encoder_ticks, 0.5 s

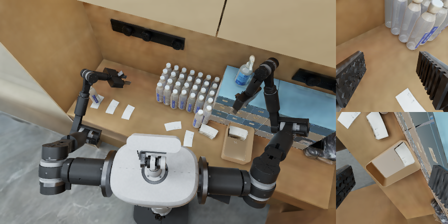R joints -33 53 72 -109 75 145 5, 424 -418 359, -4 1 -100, 67 -74 -3, 80. L joints -120 -83 104 -101 -44 87 24, 653 266 237, 39 -64 -66, -82 -57 7, 54. Camera -155 -48 1346, 47 2 -88, 7 -100 1
1668,2649,2872,812,2898,3692,2103,80,686,1099,3235,897,1542,3036,2325,54

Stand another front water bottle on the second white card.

1666,2645,2874,809,2900,3692,2102,80,618,968,3554,1016,1518,2871,2292,53
